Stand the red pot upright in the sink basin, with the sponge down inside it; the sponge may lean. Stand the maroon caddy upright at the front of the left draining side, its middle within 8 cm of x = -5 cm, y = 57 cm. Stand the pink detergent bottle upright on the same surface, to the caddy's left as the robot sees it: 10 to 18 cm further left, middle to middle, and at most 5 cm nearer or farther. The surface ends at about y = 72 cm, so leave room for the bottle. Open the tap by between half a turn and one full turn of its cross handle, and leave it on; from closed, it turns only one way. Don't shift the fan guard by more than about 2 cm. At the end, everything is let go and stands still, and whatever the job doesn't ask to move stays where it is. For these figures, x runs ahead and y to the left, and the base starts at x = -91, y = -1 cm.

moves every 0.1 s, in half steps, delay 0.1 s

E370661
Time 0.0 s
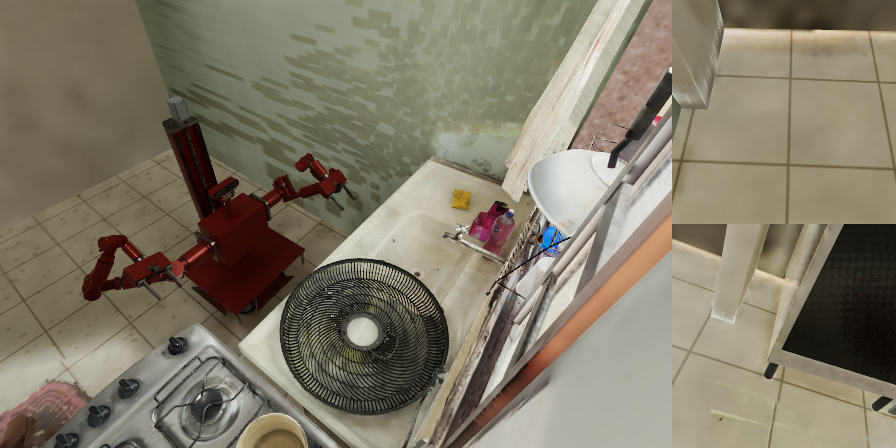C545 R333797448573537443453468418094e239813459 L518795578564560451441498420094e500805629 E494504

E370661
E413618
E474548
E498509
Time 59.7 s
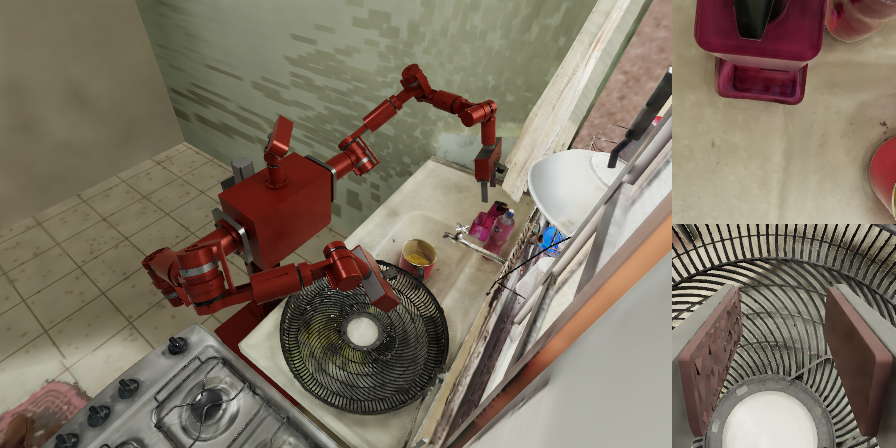C545 R543704384554582520535500406032e441638340 L640699486526595482444500417093e578634552 E542534

L538504498496516492500
L510504502
hold
hold
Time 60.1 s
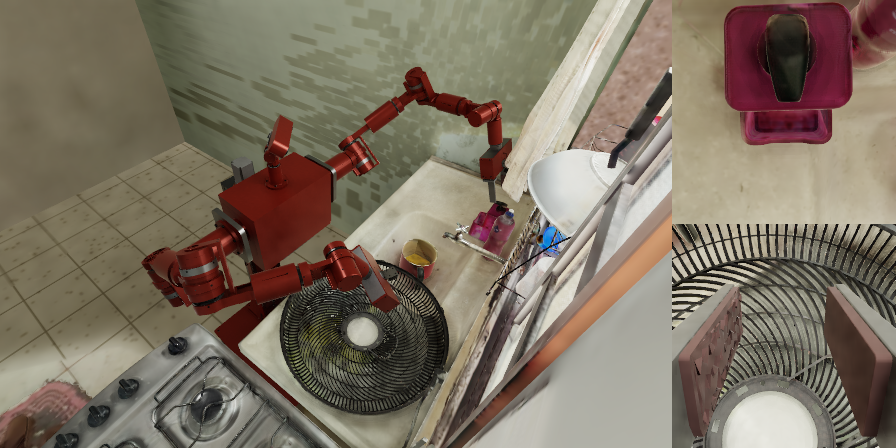C545 R543704384554582520535500406032e441638340 L647700486529593477435501424093e580637553 E542534

hold
L500522498
L500544496500496500500
L500560496
L502566494500498500500
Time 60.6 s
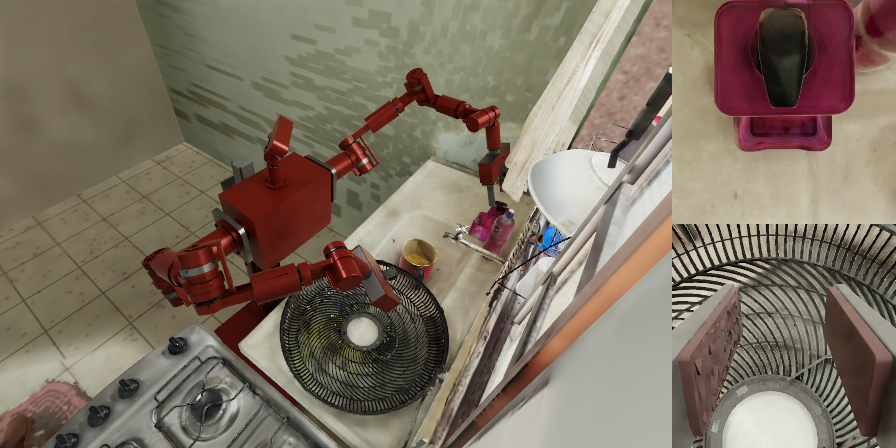C545 R543704384554582520535500406032e441638340 L647705485529593477436501423093e581638554 E542534

L506562494
L510556494500498502500
L510548492
L510544490
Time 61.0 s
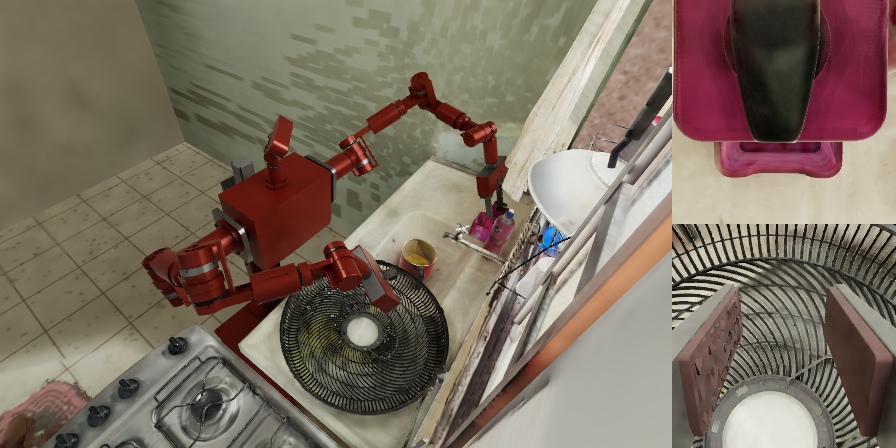C545 R543704384554582520535500406032e441638340 L649718483529593477437500422093e583642553 E542534

L510534492
L508528494
L504516498
L502506500
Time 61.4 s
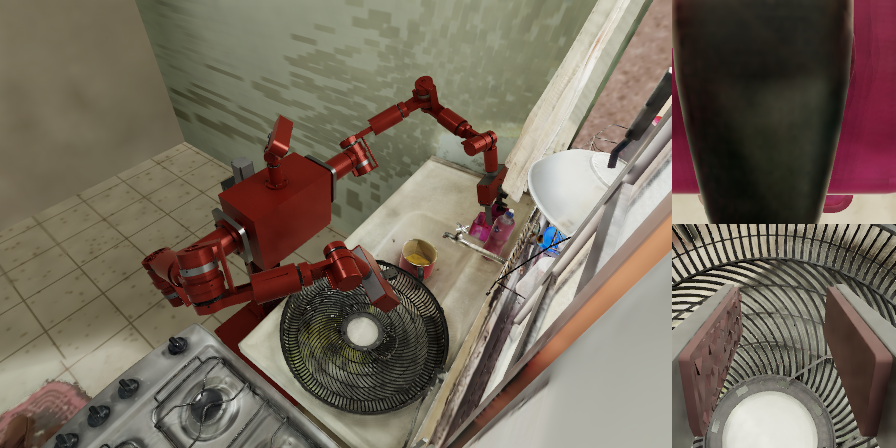C545 R543704384554582520535500406032e441638340 L650724482529593477437500422093e585644551 E542534

hold
hold
hold
L500500500500500498460
L500500500500500498460
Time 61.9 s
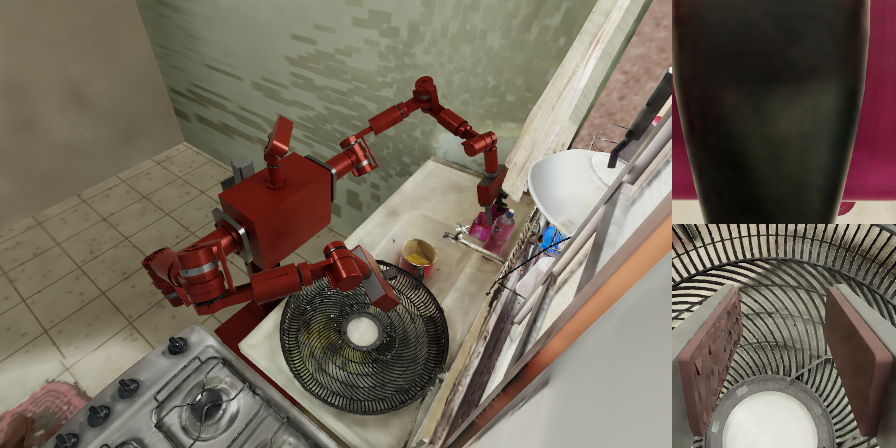C545 R543704384554582520535500406032e441638340 L651724482529593477438500422089e585644551 E542534

L500500500500500500460
L500500500500500500460
L500502500500500500460
L500492506
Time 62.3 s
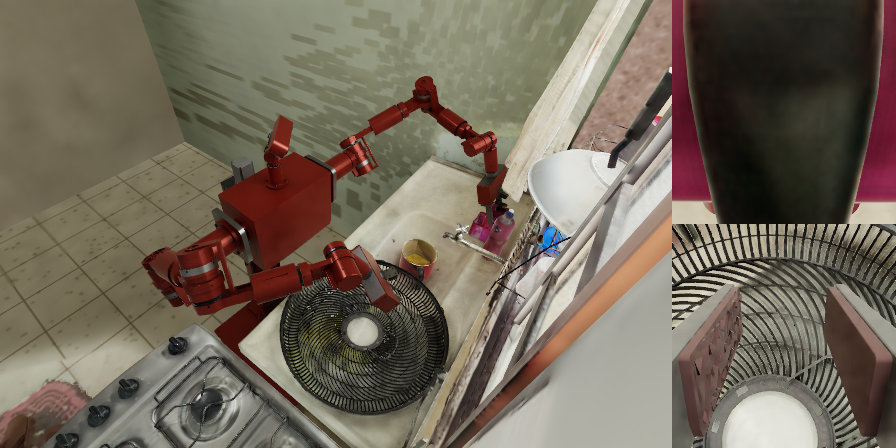C545 R543704384554582520535500406032e441638340 L651724482529593477437501422084e585643552 E542534

L500482512
L502478514
L502476514
L500478514
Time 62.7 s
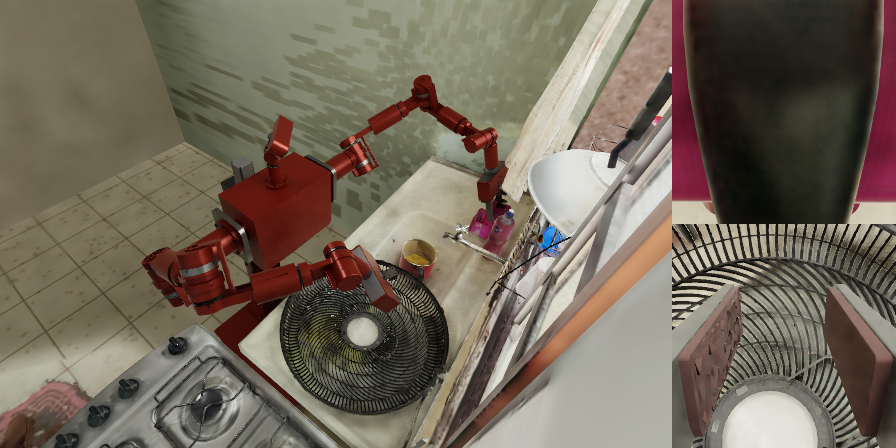C545 R543704384554582520535500406032e441638340 L651721485529593478438500422084e584643553 E542534

L500478514
L502488508
L502496502
hold
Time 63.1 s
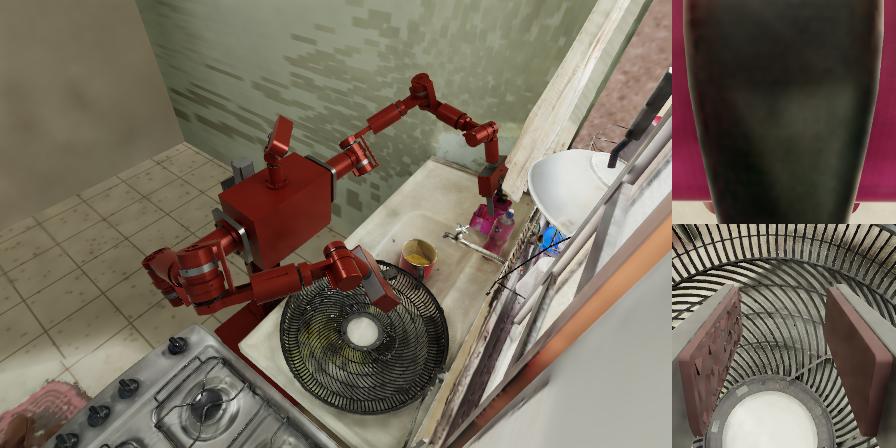C545 R543704384554582520535500406032e441638340 L651718487529593477438500422084e583642555 E542534

hold
L488500518500484500490
L476500536500468500490
L468498554500456500490
L462498566500448498490
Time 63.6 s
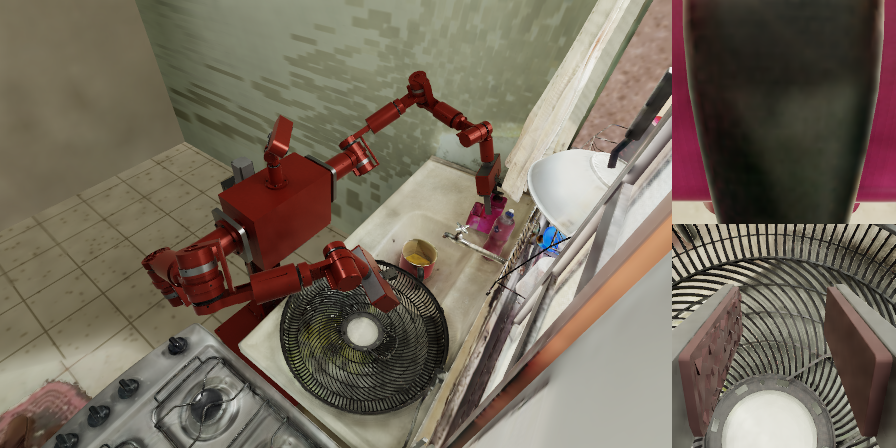C545 R543704384554582519534500406032e441638340 L647718493533593484456500410084e580640559 E542534

L458498572500444498490
L456498576500442500490
L454496576502440500490
L454498576502440498490
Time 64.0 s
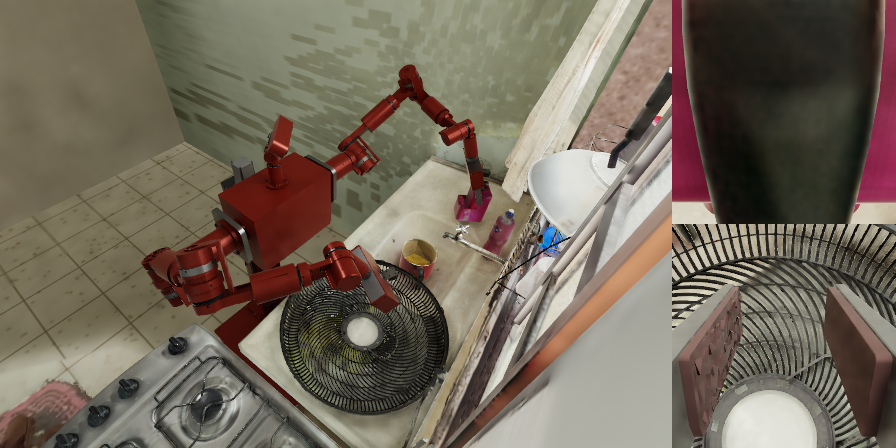C545 R543704384554582519534500406032e441638340 L638718508536593498494500400084e574638565 E542534

L454498576500440498490
L454498576500440500490
L452498576500438500490
L452498576500438498490
